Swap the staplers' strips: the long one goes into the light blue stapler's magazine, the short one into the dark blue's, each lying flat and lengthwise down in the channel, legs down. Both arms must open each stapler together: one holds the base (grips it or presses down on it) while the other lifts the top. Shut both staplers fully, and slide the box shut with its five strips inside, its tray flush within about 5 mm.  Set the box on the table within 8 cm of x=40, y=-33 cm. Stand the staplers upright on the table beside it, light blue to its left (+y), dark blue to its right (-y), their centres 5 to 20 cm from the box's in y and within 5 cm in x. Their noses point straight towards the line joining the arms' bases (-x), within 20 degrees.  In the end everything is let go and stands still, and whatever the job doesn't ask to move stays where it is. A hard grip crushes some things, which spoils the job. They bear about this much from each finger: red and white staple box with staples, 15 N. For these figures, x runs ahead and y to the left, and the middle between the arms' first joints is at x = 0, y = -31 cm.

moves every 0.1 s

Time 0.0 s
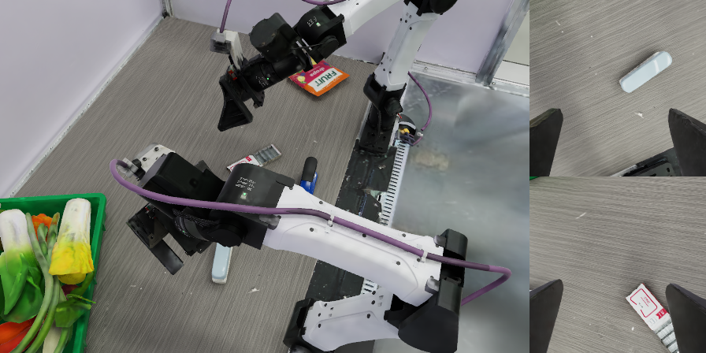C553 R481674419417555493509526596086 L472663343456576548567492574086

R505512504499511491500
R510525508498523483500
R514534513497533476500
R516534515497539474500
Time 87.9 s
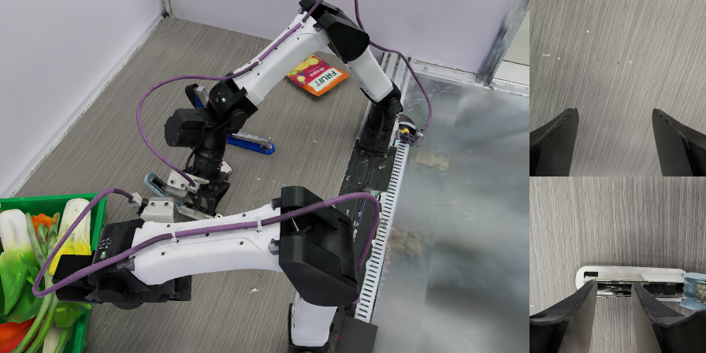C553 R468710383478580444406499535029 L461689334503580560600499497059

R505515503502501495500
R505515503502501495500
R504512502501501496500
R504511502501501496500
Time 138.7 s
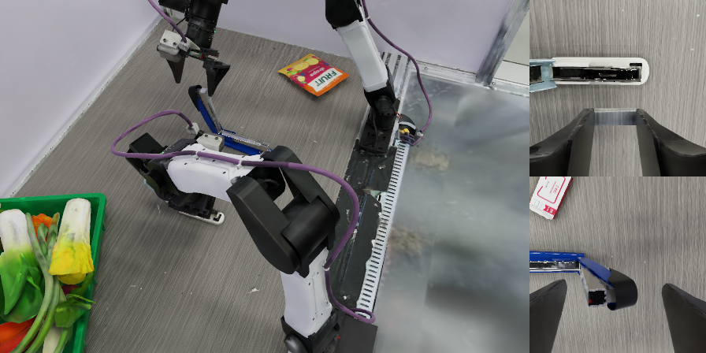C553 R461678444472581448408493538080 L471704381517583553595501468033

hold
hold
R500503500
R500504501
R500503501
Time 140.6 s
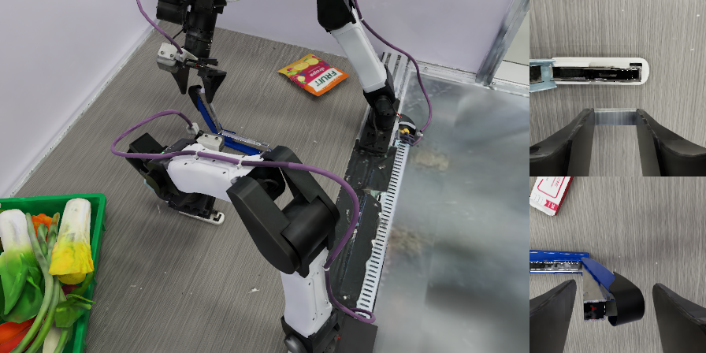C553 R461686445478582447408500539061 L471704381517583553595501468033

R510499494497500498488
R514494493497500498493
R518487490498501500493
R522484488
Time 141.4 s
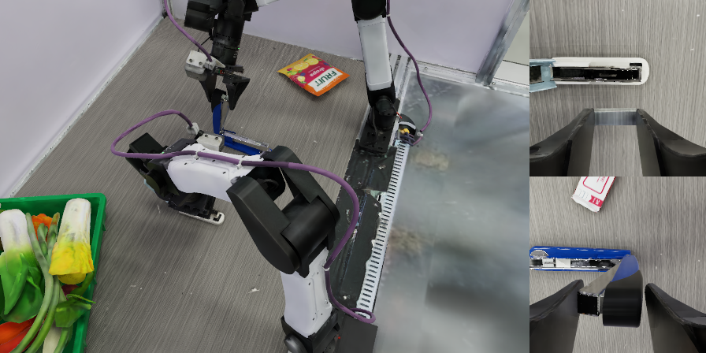C553 R478688439477582447408499539054 L471704381517583553595501468033

R519513485510501526512
R512509488511501530506
R505509491512502532508
R501510492511503532505
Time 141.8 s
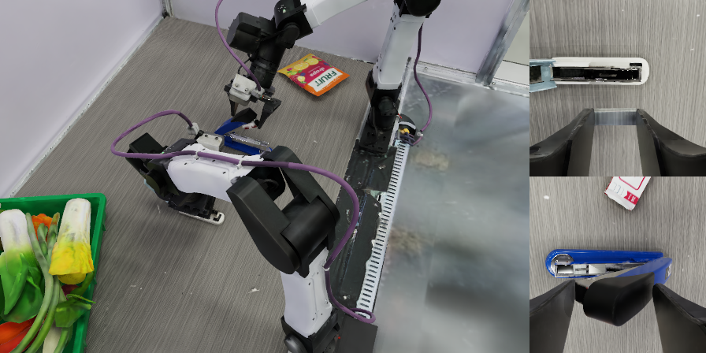C553 R491695434462580454409477535065 L471704381517583553595501468033

R496512494509504528505
R492511496507504523500
R483502499505505518500
R486501499503504514500
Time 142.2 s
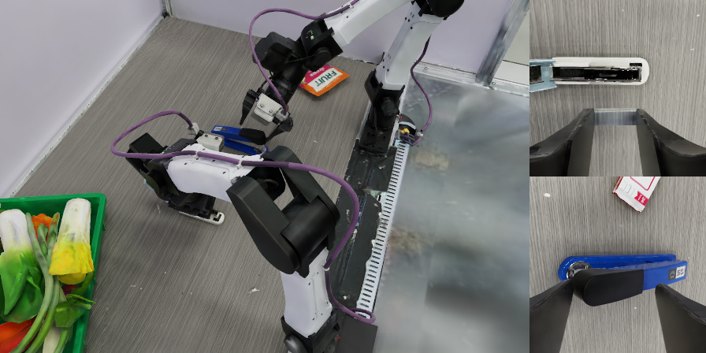C553 R495701432449575459415459532069 L471704381517583553595501468033

R491502498502504510500
R496504498502503508500
R497503499501503506500
R496501499501503505500
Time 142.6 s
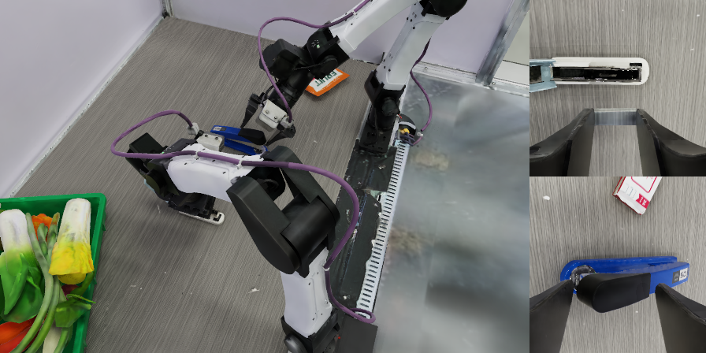C553 R496703431444573460417455532069 L471704381517583553595501468033

R497501499500503504500
R499502498500503503500
R500503497500502502500
R501503498501502502500
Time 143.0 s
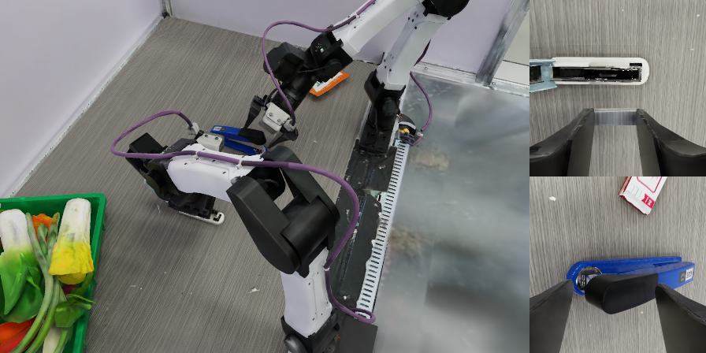C553 R497704430444572460418454533069 L471704381517583553595501468033

R499501498501502502500
R497500500501503502500
R495499501500503502500
R494499501500503502500
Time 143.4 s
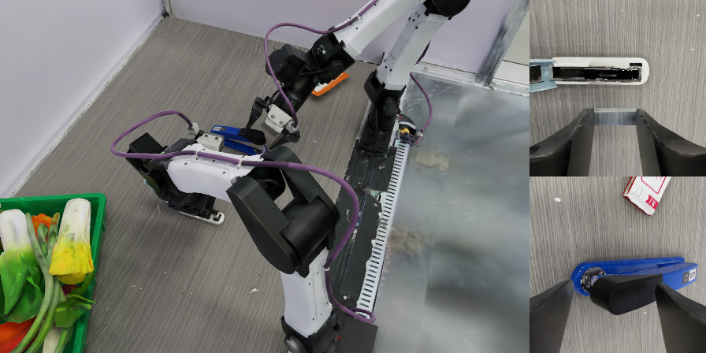C553 R498705430443572461418453533069 L471704381517583553595501468033

R495499501500502502500
R495499501
R496500501
R497501501
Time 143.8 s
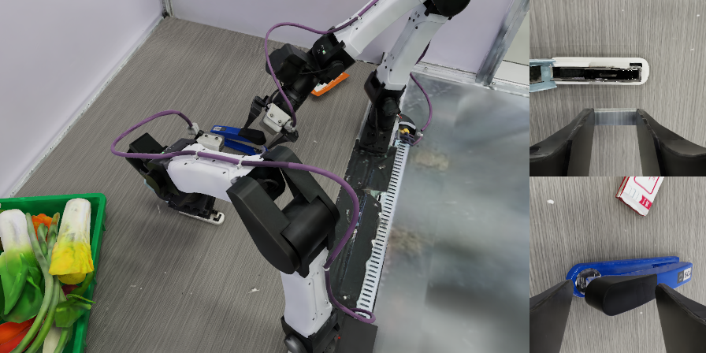C553 R497704430441571461419452534069 L471704381517583553595501468033

R499502500
R500503500
R501503500
R501503500
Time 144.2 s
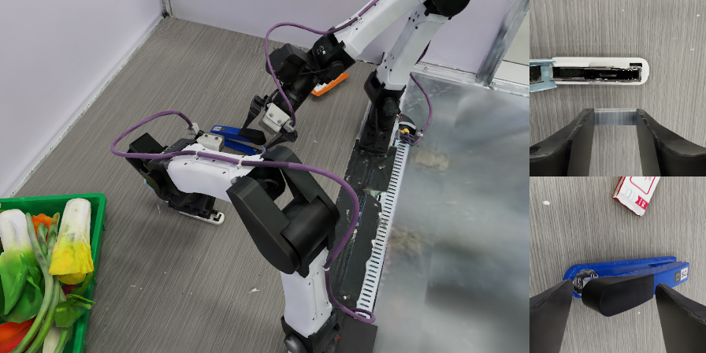C553 R496704430440571462420451534069 L471704381517583553595501468033

R501503500
R501502500
hold
hold
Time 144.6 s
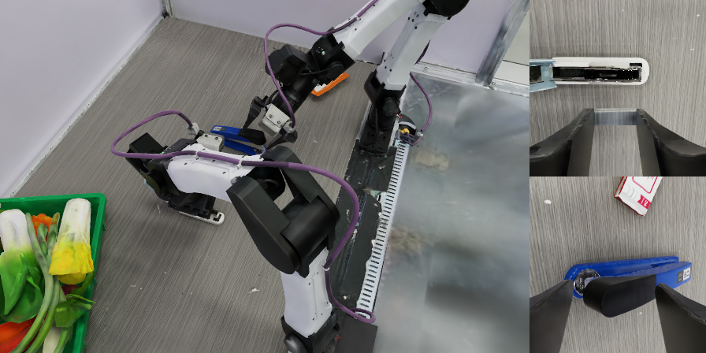C553 R496704430441571462419452534069 L471704381517583553595501468033

hold
R508483498 L501505504489499504500
R515467496500501499500 L503509508478499508500
R519458509497509496500 L504513512470498511500
R517452522493518495500 L506514512466497512500
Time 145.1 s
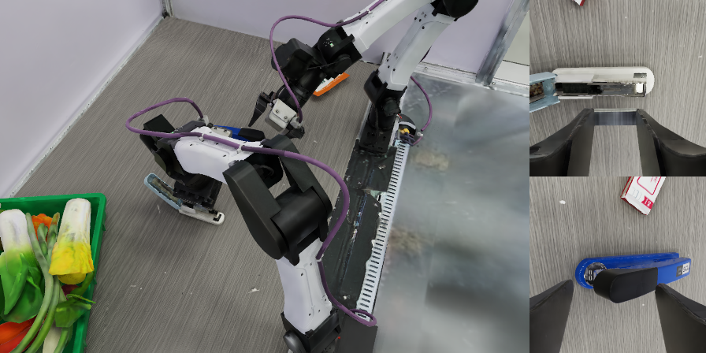C553 R500698429441571462419453536069 L472707386512592538594502465033

R516462543489529490500 L504515505474495508500
R519477558486537483500 L502514500482494505500
R521484565483541480500 L500508494490494503500
R522484562481541480500 L499502493494495502500
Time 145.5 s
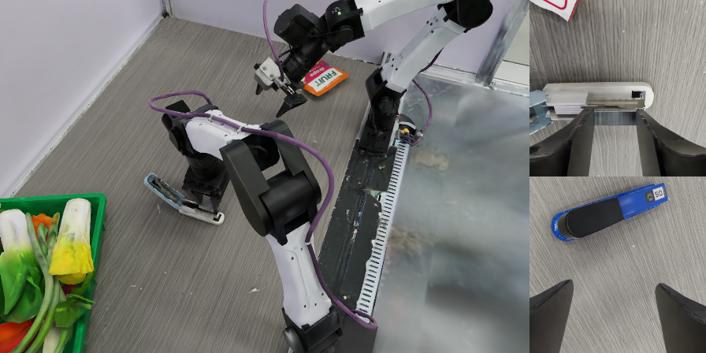C553 R504690448438575477435467568069 L474712388507597522594502466033

R523482557480540481500 L498497495496496502500
R523480554479539482500 L499497496497497501500
R522482551480535483500 L500497497
R523485550480531484500 L500497497
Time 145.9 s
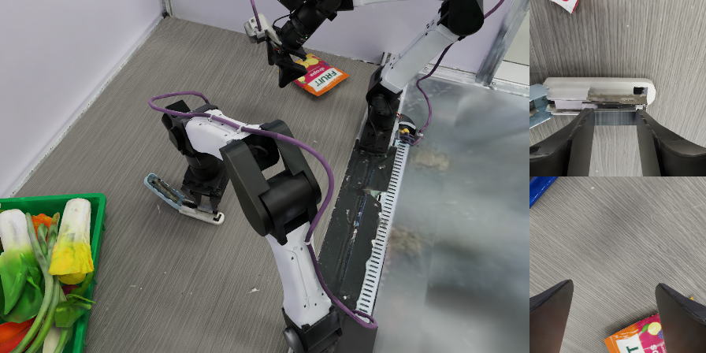C553 R509685469443581490467488594069 L473712388505598521595502468033

R521487537485519489500 L500497498
R517488526489509493500 L501498498
R511490508493501497500
R506490500496497499500
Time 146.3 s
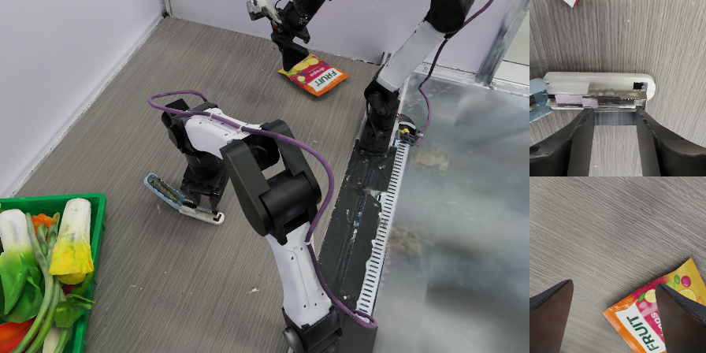C553 R513684478448585491483500598069 L473711387504598520595502469033

R503491496497496501500
R501491497498496501500
R500490498499497502500
R500490499499497502500
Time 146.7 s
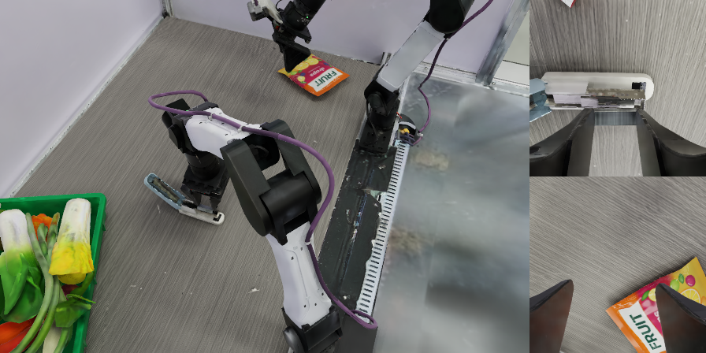C553 R514684478449585489481501598069 L473711387505598519595502469033

R500492499500498502500
R500495499
R501498499
R500498499
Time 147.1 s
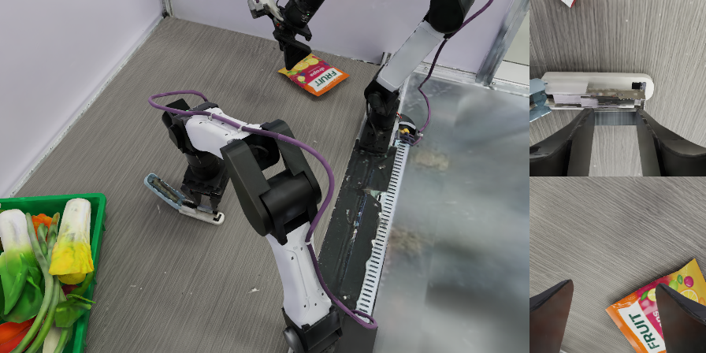C553 R514683478448585487479502598069 L473711387505598519595502469033

R500498500
R499498500
R499498500
hold
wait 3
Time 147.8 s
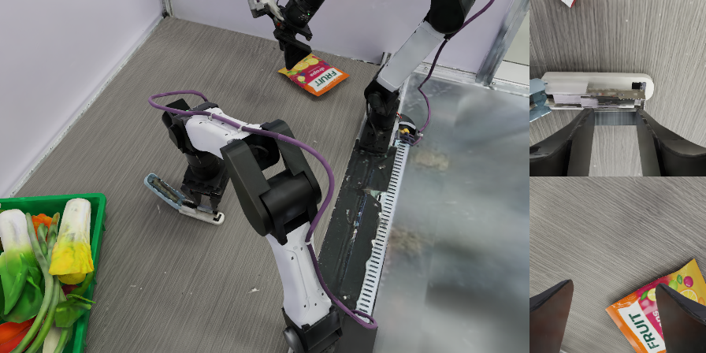C553 R514682478448584488479502598069 L473711387505598519595502469033

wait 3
L499504502
L498507502499500499500
L498507502
L498509502
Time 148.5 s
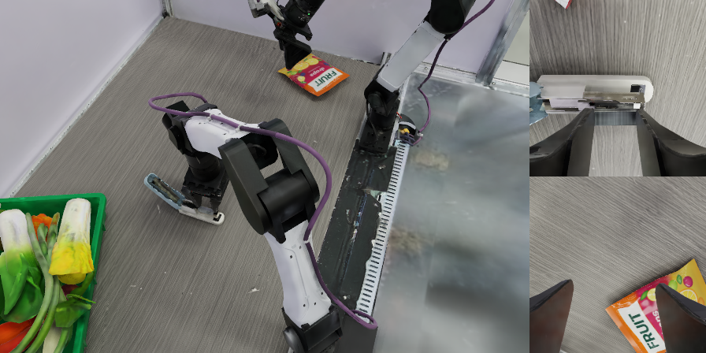C553 R514682478448584488479501598069 L474713387506598518595500469033

L498507502499500499500
L498506503
L498508502499500499500
L499507502
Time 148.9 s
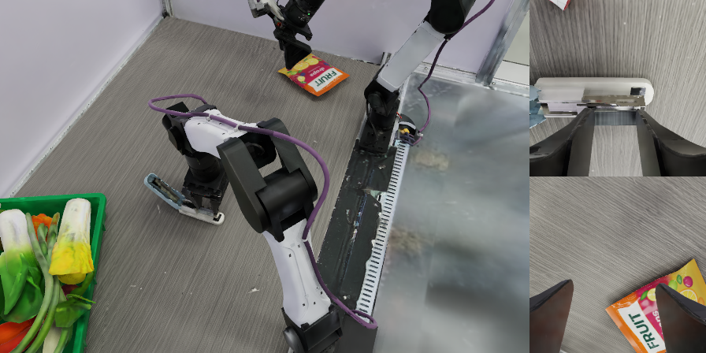C553 R514682478448584488479501598069 L473713387506598517595499469033

L499507501
L499507501
L499507500
L499507500
L499507500
L500507500
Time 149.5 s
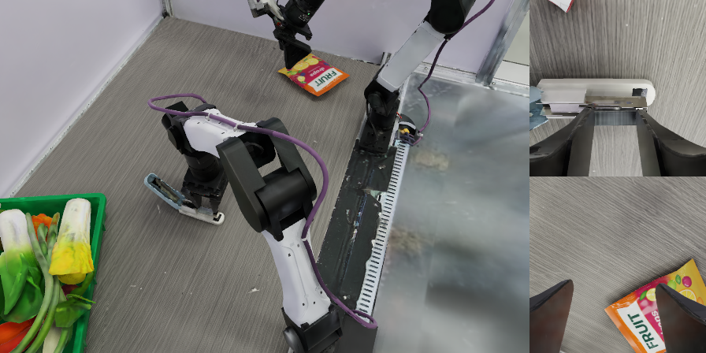C553 R514682478447584488479501598069 L473713387506598517595499469033

L500507500
L500507500
L500506502
L501505504
L502504506
L503503507
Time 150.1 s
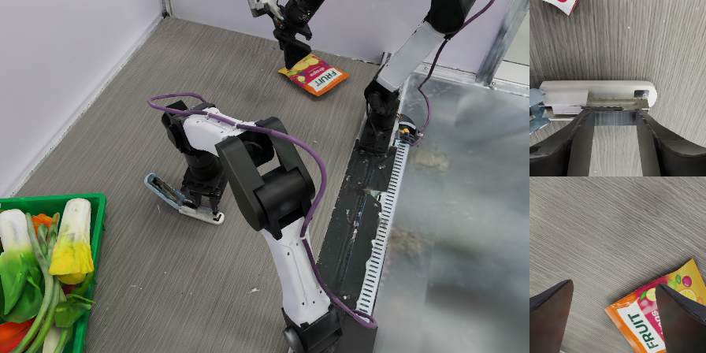C553 R514682478447584488480501598069 L473714388506598517595499469033

L503502507
L504502508
L505501508
L505500507501499499500
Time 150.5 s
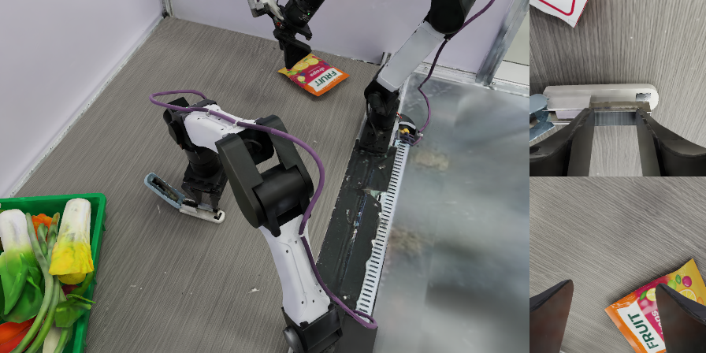C553 R514682478447584488480501598069 L473714390506598516595500469033

L505500505
L504500503
L504500503505499497500
L504500502509499496500
L504501502513499495500
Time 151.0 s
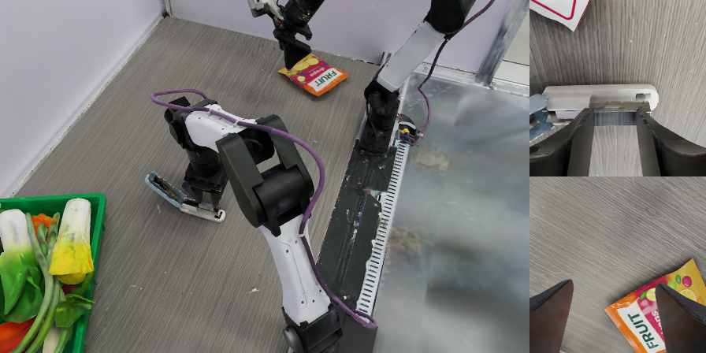C553 R514682478447584488480501598069 L473714390506598517595500469033

L505500502517500493500
L506499502518500492500
L506500501518501492500
L505500499518502492500
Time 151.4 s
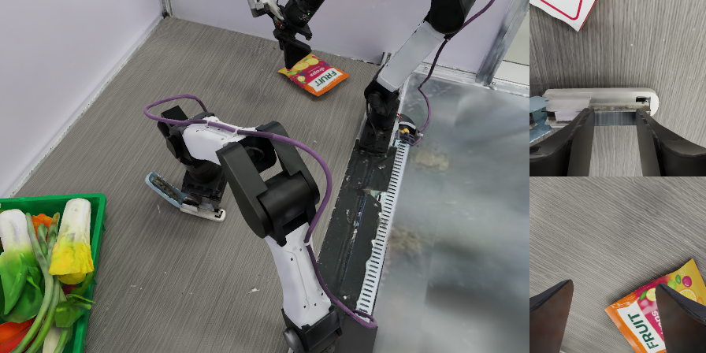C553 R514682478447584488480501598069 L473714390509595530596500471033

L505500498518503492500
L505500498518503492500
L505500497517503493500
L505500496517503494500
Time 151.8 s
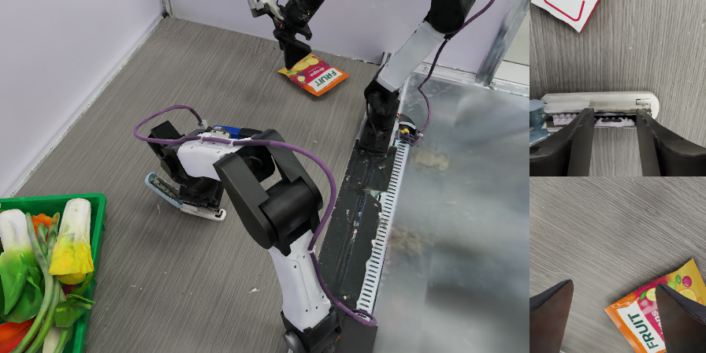C553 R514682478447584488480501598069 L473714390515588546596499472033

L504499495517503494500
L505499495513503496500
L505500496508502497500
L505500496504502499500
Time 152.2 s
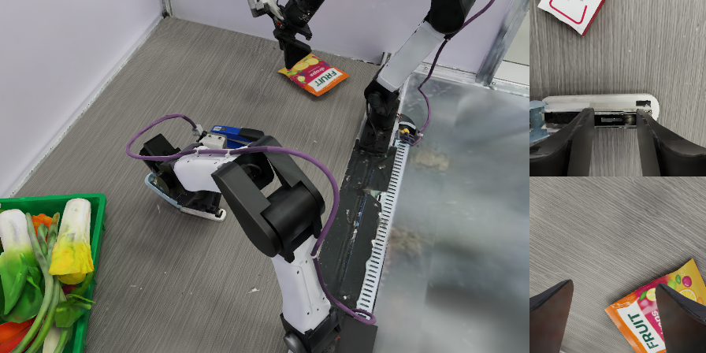C553 R514682478447584488480501598069 L473714390518581556596498471033

L505500496
L504501495
L505501495
L504501494
L505501494
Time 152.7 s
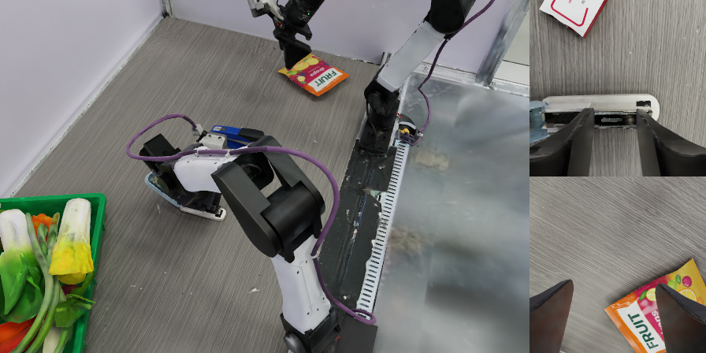C553 R514682478447584488480501598069 L473714390518581556596499471033

L504501494501501499514
L505500494501502499507
L505500494500502499505
L504500494
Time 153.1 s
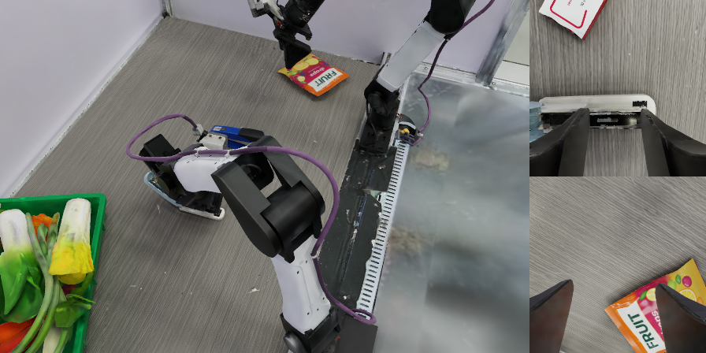C553 R514682478447584488480501598069 L473714391519580557595499470040

L504500494
L504500494
L502492498501499500500
L500483501503499501500
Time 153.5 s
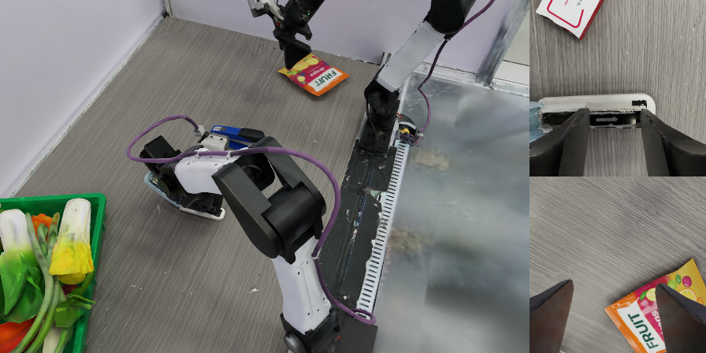C553 R514682478447584488480501598069 L474714390519580557595500469040

L497475505505498503500
L493467510507498505500
L492469512507498505500
L492475511506498504500
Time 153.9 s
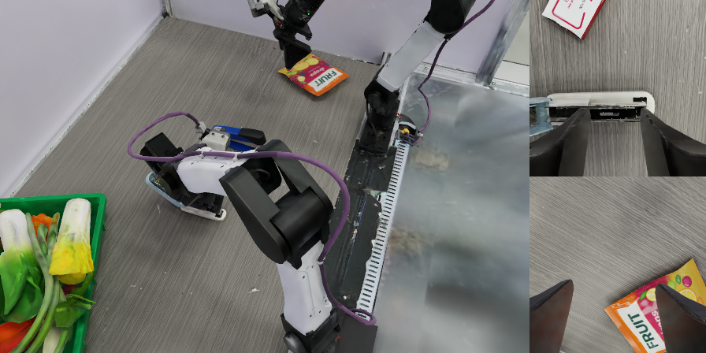C553 R514682478447584488480501598069 L474710390518579559595502469040

L484473511498497506500
L476467511491496508500
L466461513487496511500
L463464512484495512500
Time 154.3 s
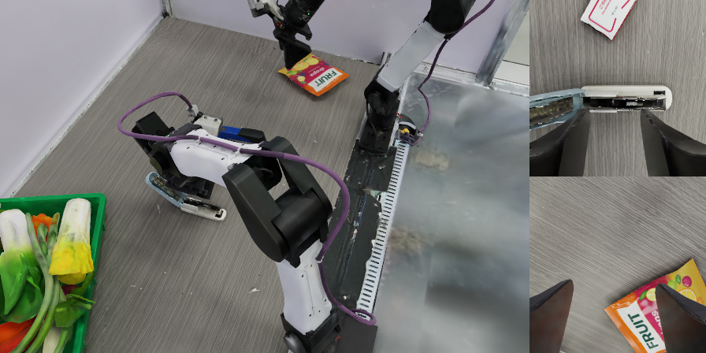C553 R514682478447584488480501598069 L467701393511582556595507470040

L467479505482495508509
L469488500481495506510
L468492501485496504522
L469493503490497504515
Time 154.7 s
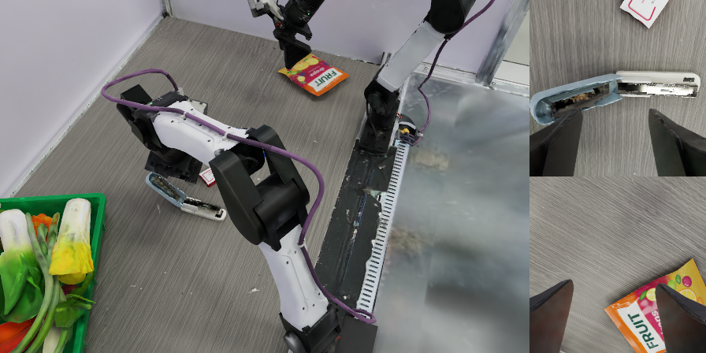C553 R514682478447584488480501598069 L459697395506590544596507472058

L473493504493499504510
L480494503496499504500
L480494503497499504516
L480494503499499504516
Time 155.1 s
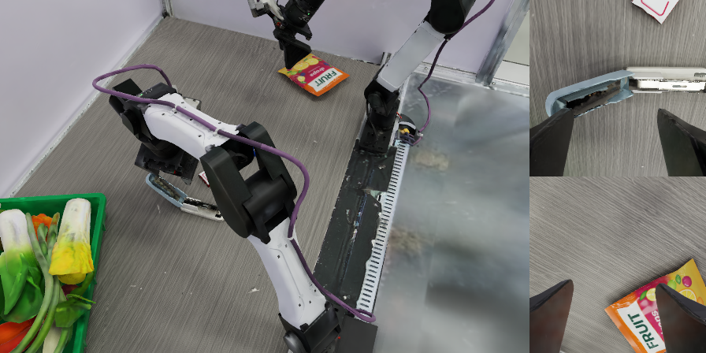C553 R514682478447584488480501598069 L456697396507592540596505471073

L478493506499499504512
L477494507500499504500
L479494507500499504500
L480494506500499504500
